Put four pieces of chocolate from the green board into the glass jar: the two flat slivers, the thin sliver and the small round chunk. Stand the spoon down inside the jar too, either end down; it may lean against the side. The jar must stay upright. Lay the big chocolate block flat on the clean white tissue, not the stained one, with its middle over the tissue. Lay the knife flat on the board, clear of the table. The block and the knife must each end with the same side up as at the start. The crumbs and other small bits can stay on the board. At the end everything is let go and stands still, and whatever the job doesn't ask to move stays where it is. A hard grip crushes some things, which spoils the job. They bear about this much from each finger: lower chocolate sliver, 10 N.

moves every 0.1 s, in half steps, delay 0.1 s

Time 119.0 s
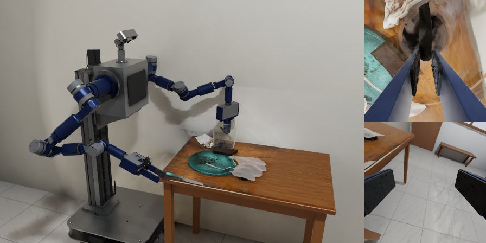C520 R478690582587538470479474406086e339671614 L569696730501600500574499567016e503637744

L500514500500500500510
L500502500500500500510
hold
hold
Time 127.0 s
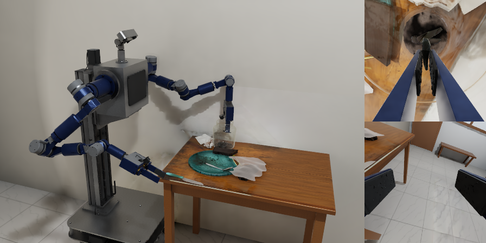C520 R478690582587538470479474406086e339671614 L570696733500600500501500600009e503636743

L500516500500500500514
L500504500500500500513
hold
hold
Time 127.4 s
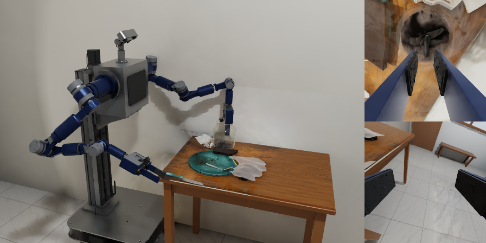C520 R478690582587538470479474406086e339671614 L570699733500600500501500600022e502637744

hold
hold
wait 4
L500470500
L500440500
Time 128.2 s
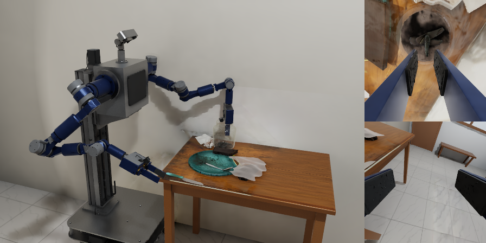C520 R478690582587538470479474406086e339671614 L569698733500600500501500600022e503636743

L500406500
L500380500499502498500
L489382474500510494500
L474396452499518490500
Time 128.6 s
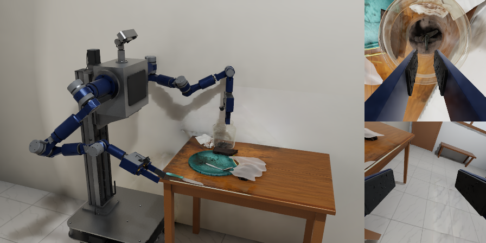C520 R478690582587538470479474406086e339671614 L569677732501600500503500600022e504628741

L456444418497520491500
L440488392497516492500
L437522389500516494500
L442542391500518494500
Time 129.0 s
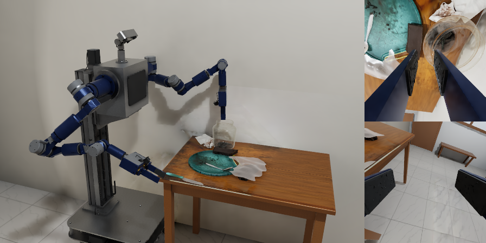C520 R478690582587538470479474406086e339671614 L559668714507600498516501599022e495625732

L449564399498518494500
L454580408498516494500e432528471
L458590413500516494500e437528478
L461592416499516492500
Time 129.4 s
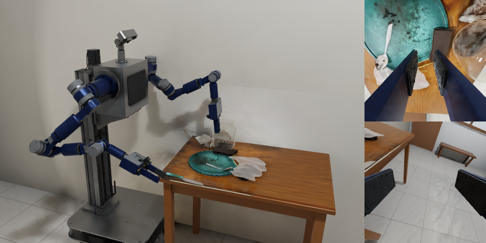C520 R478690582587538470479474406086e339671614 L549682693512599495527501596022e482631726

L469602432498514494500
L475608443498514494500
L490590478501508496500
L505570509
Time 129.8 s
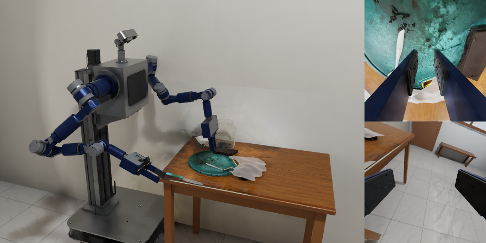C520 R478690582587538470479474406086e339671614 L543704679516598493537500593022e475637725

L506546511
L501524504
L500508500
hold
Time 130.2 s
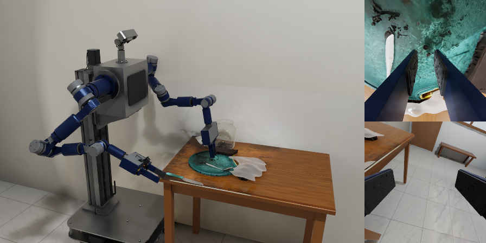C520 R478690582587538470479474406086e339671614 L545712680517598494537500593022e474641727

hold
hold
L501516502499500503500
L501532502499500504500
L500526500
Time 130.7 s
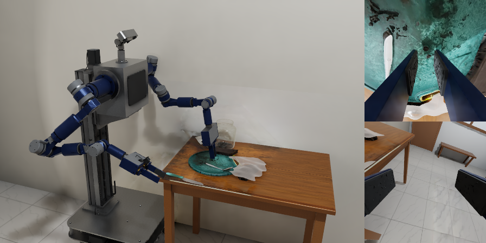C520 R478690582587538470479474406086e339671614 L545714680516598493537500593022e475641727

L500516500
L500512500
L500512500
L503506501500500500479
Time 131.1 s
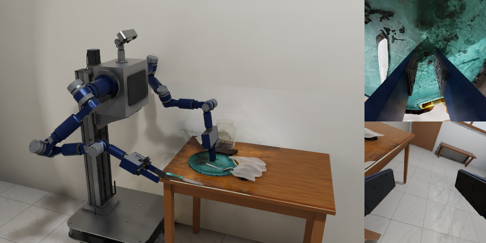C520 R478690582587538470479474406086e339671614 L545718680515599493537501593022e477642728

L502502499500500500479
L497502499500500500494
L498500501500500500494
L500500500500502500494e506504506
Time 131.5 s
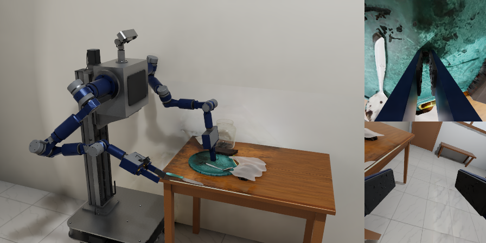C520 R478690582587538470479474406086e339671614 L545718680515599493537500593008e477642728

Le506504506
hold
hold
hold
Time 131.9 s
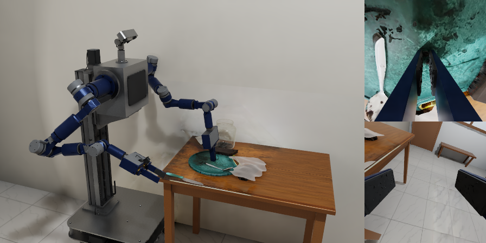C520 R478690582587538470479474406086e339671614 L545718680515599493538500593008e477642729

L499470503
L501440502
L509412518501500504493
L515392537
L522382549501500504493
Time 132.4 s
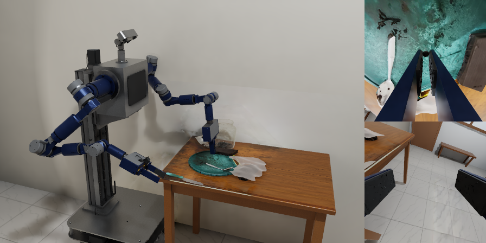C520 R478690582587538470479474406086e339671614 L545705684513599494538501593008e478638727

L524384555503500508494
L532390567503500508493
L538396578502500506493
L550426593502500506494
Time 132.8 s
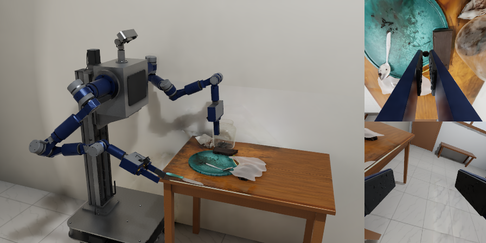C520 R478690582587538470479474406086e339671614 L551681697507600496538501592008e487630728

L559452604505500507493
L561478612505498507493
L566494612502500506494
L551502588502500506494e546488539
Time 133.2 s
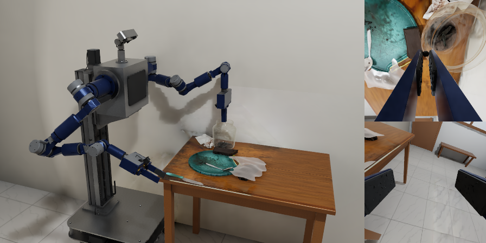C520 R478690582587538470479474406086e339671614 L564672720503600499538500593008e500625736

L536502566e532488529
L518498532
L505498509
hold
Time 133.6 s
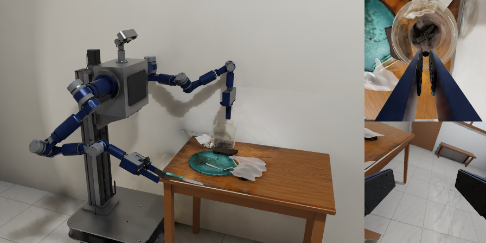C520 R478690582587538470479474406086e339671614 L570673731500600499537501593008e507624742

hold
hold
L500524500
L502548499
L500576500
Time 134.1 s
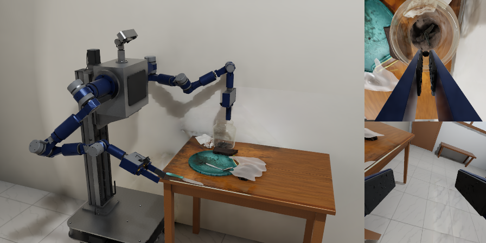C520 R478690582587538470479474406086e339671614 L570675731501600499537500593008e506626742

L500596500
L498586501
L498570501
L497548499
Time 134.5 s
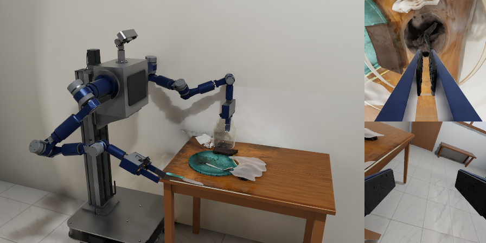C520 R478690582587538470479474406086e339671614 L570693731501600499538500593008e503634743

L500528500
L500514500500500500514
L500504500500500500509
hold
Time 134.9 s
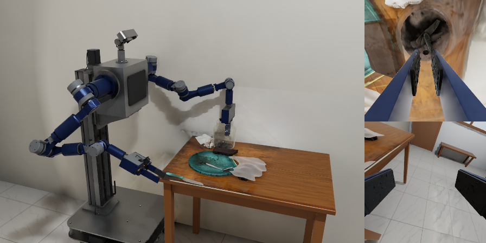C520 R478690582587538470479474406086e339671614 L570699731501600499538500593017e502637743

hold
hold
hold
hold
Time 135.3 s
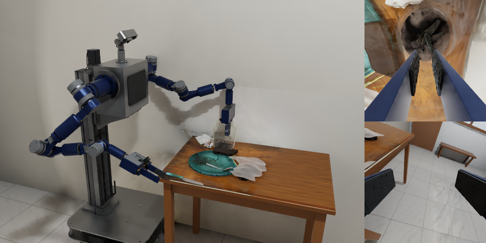C520 R478690582587538470479474406086e339671614 L570699731501600499538500593017e502636743

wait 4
L500470500
L500442500
L502408499502498499500
L502382499501496497500
L493378487502486493513
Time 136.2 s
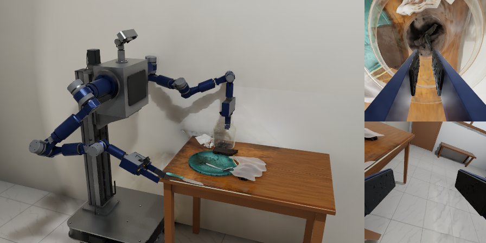C520 R478690582587538470479474406086e339671614 L570685731500600500537500593017e504631742

L483382476502476489513
L454426444502476487515
L427470416502476489512
L414496403506480494513
